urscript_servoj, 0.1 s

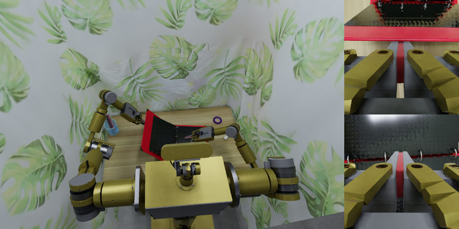R joints 115 -90 65 93 51 -77 135, 430 -75 102, 18 80 -58, 98 -21 0, 0. L joints -138 -81 118 -81 -61 104 55, 523 216 197, -6 -53 -85, -99 12 0, 0. Camera -193 46 1306, 57 -2 -82, -7 -100 -3
servoj([2.0151, -1.5778, 1.1316, 1.6228, 0.8882, -1.3473, 2.3592]) # right
rq_move(255) # right
servoj([-2.4025, -1.4132, 2.0588, -1.4180, -1.0603, 1.8087, 0.9655]) # left
rq_move(255) # left

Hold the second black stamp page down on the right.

servoj([2.0393, -1.5773, 1.1272, 1.6376, 0.8874, -1.3823, 2.3910]) # right
servoj([-2.4031, -1.4227, 2.0579, -1.4258, -1.0607, 1.8073, 0.9502]) # left
